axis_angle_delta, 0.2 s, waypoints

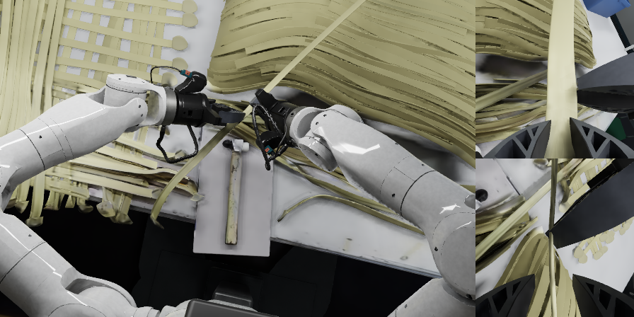R 475 34 280, 34 57 -75, 35 66 66, 30. L 452 76 264, 25 -82 -52, -40 -57 71, 25. Camera 157 13 1246, 20 4 -98, 21 -98 0

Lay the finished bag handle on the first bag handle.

right position: 0.2 0.3 -0.2; rotation: 0.58 -0.73 -0.35 0.1; gripper: 3.2
left position: 0.0 -0.1 0.4; rotation: -0.87 -0.28 0.41 0.3; gripper: 0.0
